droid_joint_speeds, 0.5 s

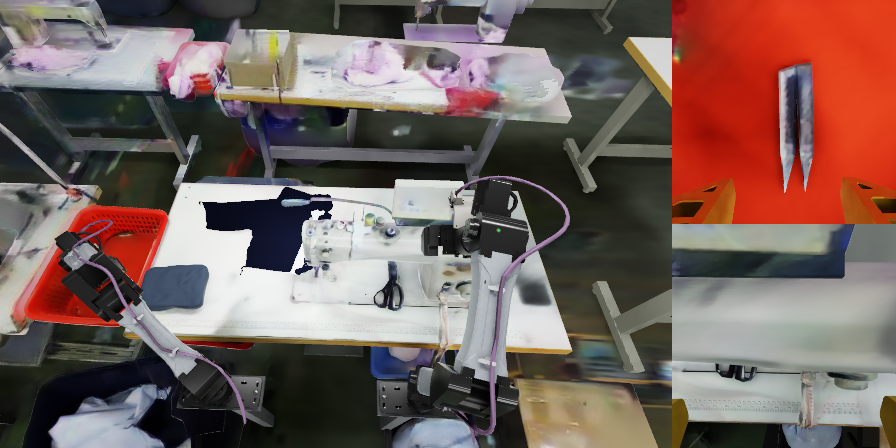R joints -12 78 99 -83 -7 -12, 278 -291 634, 47 2 -88, 3 -100 -1, 93. L joints 54 148 115 -40 -1 9, 326 700 278, 17 26 -95, 72 -69 -7, 50. Camera -135 -45 1306, 56 2 -83, 4 -100 0

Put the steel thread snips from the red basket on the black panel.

[0.00, 0.00, 0.00, 0.00, 0.00, 0.00, 0.00, 0.00, 0.01, 0.02, -0.02, 0.00, 0.00, 0.47]
